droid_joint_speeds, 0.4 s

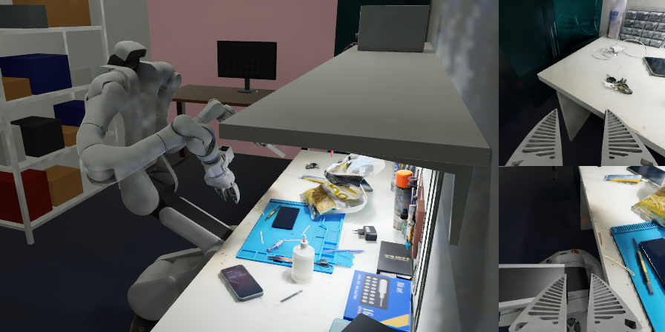R joints -62 -57 -32 -138 17 -66 58, 131 -50 54, 9 54 -84, 99 -17 0, 39. L joints 98 -5 -38 -144 -3 79 -4, 169 551 52, 66 43 -62, 54 -84 0, 80. Base. Camera 627 -1402 709, -28 90 -34, 95 30 0

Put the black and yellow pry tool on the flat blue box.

[0.00, 0.00, 0.00, 0.00, 0.00, 0.00, 0.00, 0.67, 0.00, 0.00, 0.00, 0.00, 0.00, 0.00, 0.00, 0.32, 0.051, -0.009, 0.000]
